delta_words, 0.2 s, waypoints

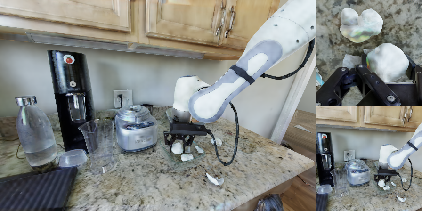R 109 370 459, 0 100 0, -100 0 -1, 57. Camera 389, 2 31 95, 100 -5 0

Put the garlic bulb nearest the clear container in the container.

R right 1 up 3 close 41
